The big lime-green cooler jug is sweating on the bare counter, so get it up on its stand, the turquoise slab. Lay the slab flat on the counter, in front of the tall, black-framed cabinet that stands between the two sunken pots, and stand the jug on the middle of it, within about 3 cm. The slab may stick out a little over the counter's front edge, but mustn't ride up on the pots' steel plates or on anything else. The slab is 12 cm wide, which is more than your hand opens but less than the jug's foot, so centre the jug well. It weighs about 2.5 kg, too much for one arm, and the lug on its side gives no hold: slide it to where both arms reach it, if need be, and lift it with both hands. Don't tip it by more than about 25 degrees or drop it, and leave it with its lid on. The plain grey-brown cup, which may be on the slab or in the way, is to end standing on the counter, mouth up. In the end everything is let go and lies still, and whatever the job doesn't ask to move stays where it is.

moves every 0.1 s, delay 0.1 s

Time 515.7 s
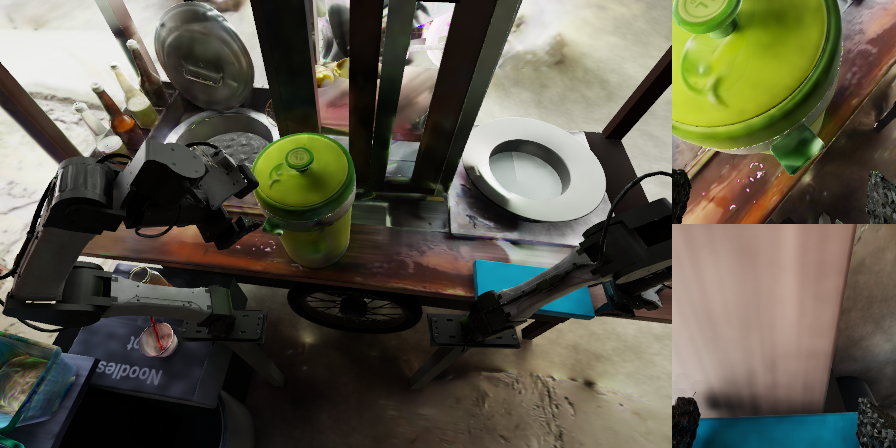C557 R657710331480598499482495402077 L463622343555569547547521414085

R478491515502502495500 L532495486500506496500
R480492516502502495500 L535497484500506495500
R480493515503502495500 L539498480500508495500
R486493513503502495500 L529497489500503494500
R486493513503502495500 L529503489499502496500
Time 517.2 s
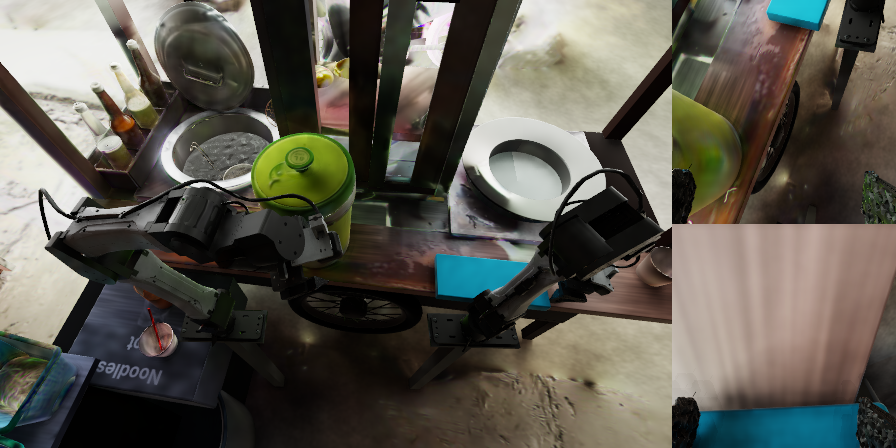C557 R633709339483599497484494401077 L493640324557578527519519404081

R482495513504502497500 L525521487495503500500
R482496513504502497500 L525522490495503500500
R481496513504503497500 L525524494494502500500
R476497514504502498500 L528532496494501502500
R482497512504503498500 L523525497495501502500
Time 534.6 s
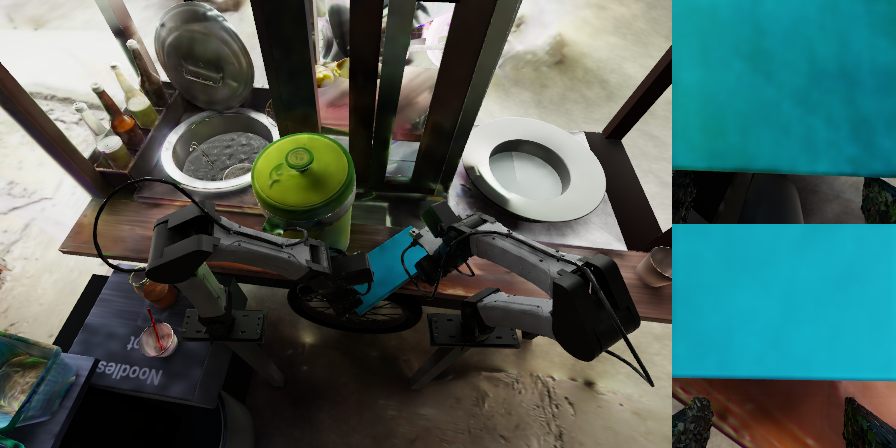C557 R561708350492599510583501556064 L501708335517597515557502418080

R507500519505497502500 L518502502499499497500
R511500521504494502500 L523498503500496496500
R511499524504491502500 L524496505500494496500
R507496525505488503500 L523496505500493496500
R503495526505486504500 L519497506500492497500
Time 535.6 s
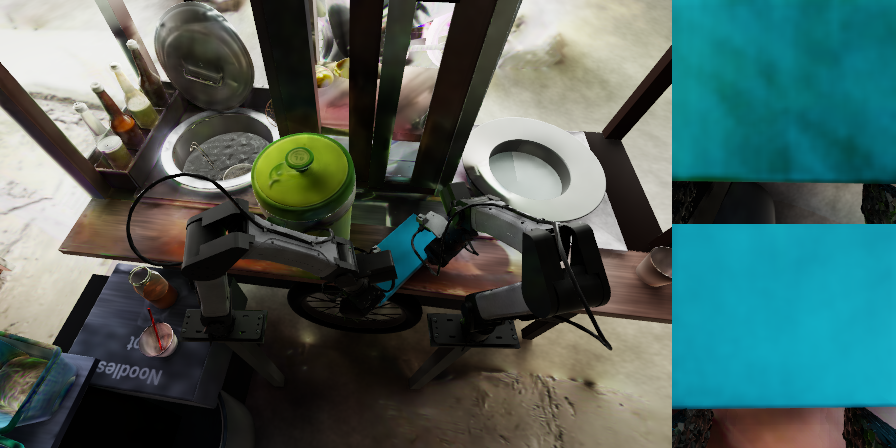C557 R569710366490599511573500568064 L515709338519597517569499428080

R491495530504484505500 L505499507501487501500
R489496531504484506500 L501500506501486502500
R485496531504483506500 L499501505501485503500
R483496531504483506500 L497501505501484504500
R479496531504482506500 L495502504501483504500
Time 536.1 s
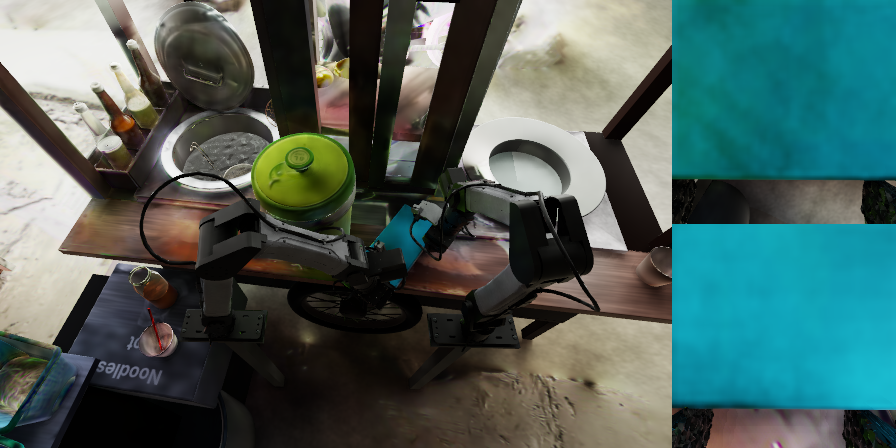C557 R567710377487599510560500580064 L520709341518596521580498441080

R476496529503481506500 L493502502501483505500
R479496520503485506500 L491502501501487505500
R478496516502486506500 L489502499500488505500
R478497511501487506500 L487503499500489506500
R477497512500488505500 L488503498500490506500
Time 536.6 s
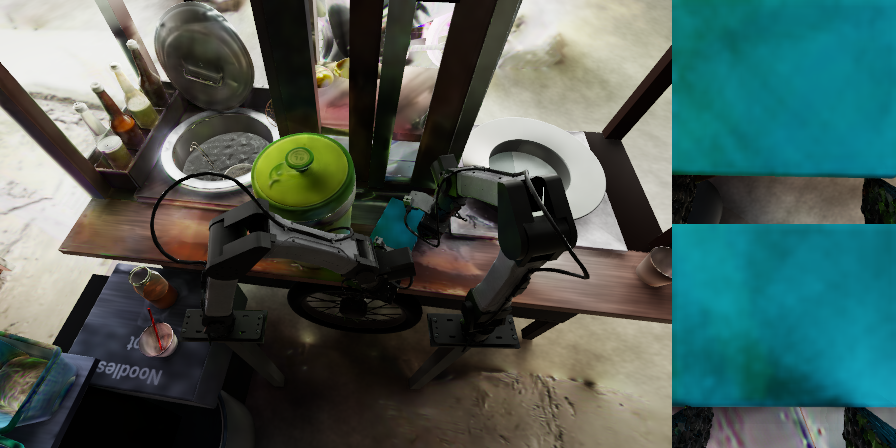C557 R563709387484598510546499589064 L522708343516596524590496456080

R478497509500489505500 L487503498500491506500
R481497505500491505500 L486503497500493506500
R483498502499492505500 L485503497500495507500
R484498501499493505500 L486503496501496507500
R483498501498493505500 L486503496501496507500
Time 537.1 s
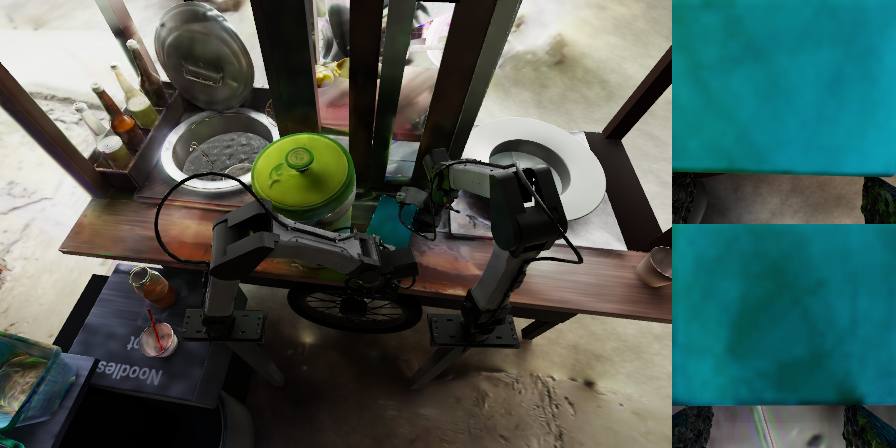C557 R559709391482598510538497593064 L523708343514596525594496465080

R483498501498493505500 L486503496501496507500
R483498500498493505500 L487503495500496507500
R486499496497495505500 L487503495500498507500
R488499494497496505500 L486503494500499507500
R489499492497497505500 L486504494501501507500
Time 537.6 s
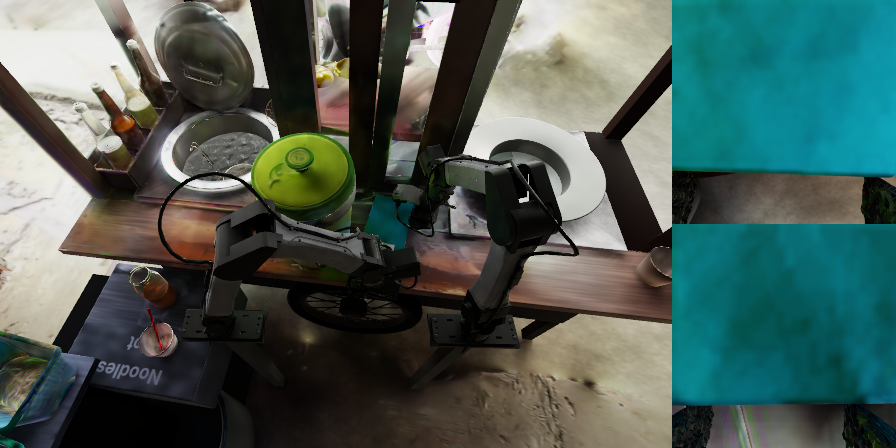C557 R557709394481598510533496594064 L523708344512596526595496470080

R489499492497497505500 L486503494501501507500
R489499492497497505500 L488503495500501506500
R489499492497497505500 L490503497500501504500
R491499493497498504500 L494502499
R494500494497498503500 L496502499
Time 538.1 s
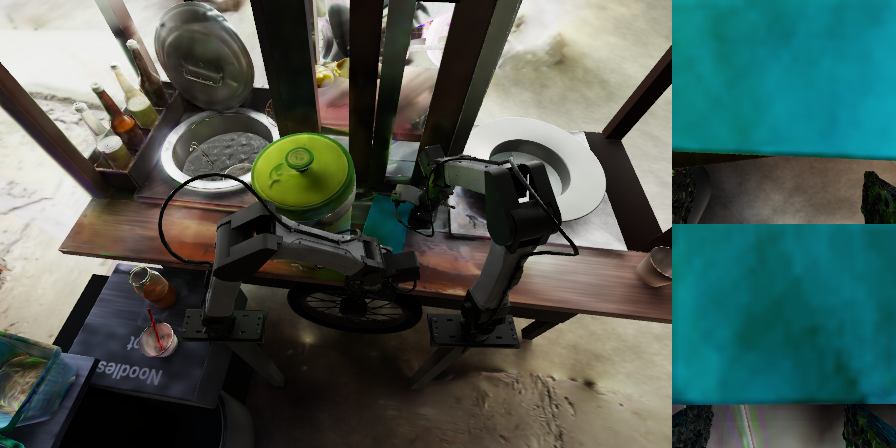C557 R555709393479597509532498595064 L520709342508596526595501470080

R497500495 L497502499
R499500497 L497502499
L497502500
L497502500
L498501500
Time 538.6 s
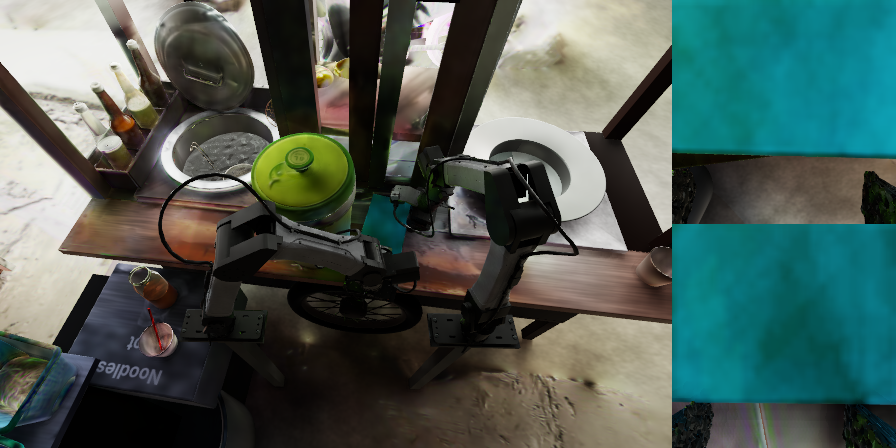C557 R554709392476597507531501595064 L520709342507596526595501470080

hold
hold
hold
R503493500 L499485496
R506486499 L498470492
R506487499 L499470493
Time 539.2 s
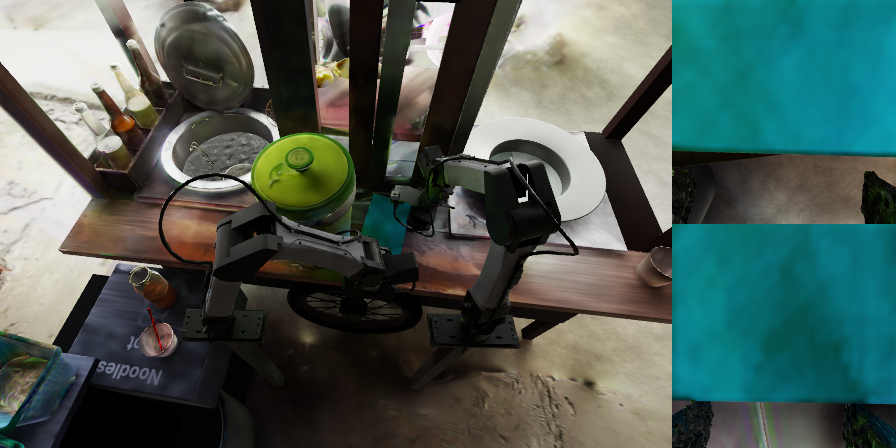C557 R554708392476597506530501595064 L518709341504596526595504469080

R507485498 L503456491500503493500
R507483497501502501500 L506447491499505488500
R508479498502502501500 L506439488499507485500
R507479500503502501500 L505452489499507488500
R505478501504502503500 L500457487498509490500
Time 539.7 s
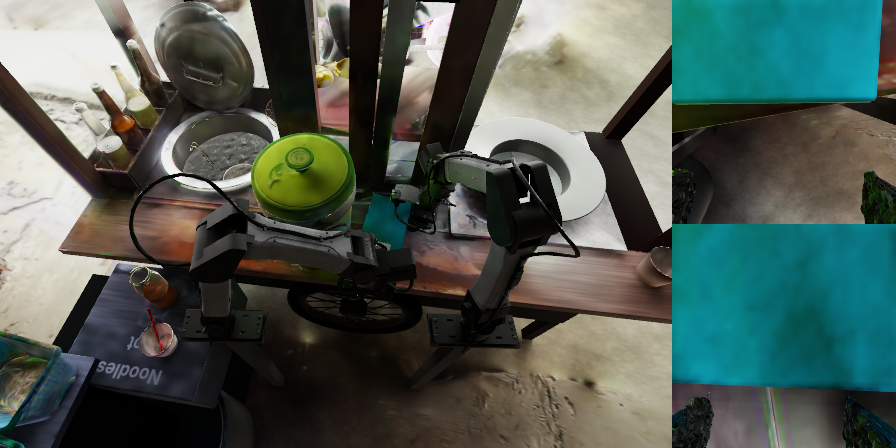C557 R554705391476597504529503596064 L518693338516595527593494465080

R503479500504502505500 L497459486497510490500
R502478499504503506500 L495452485497512489500
R502480499504503505500 L496458486497511489500
R500480499504503506500 L493459486497511489500
R499481499504503507500 L491460485497512490500
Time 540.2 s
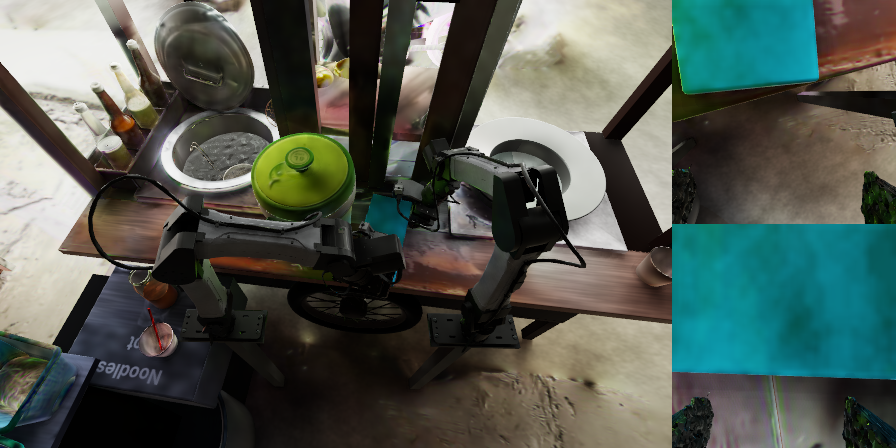C557 R553701390471595506529503596064 L517679335530592525588483456080

R499480499504503508500 L488456484496513489500
R500482499504503506500 L491461485497511490500
R499484498503503507500 L489461487497511489500
R497486497503503508500 L486461487497512489500
R497486497503503509500 L483455487497512487500
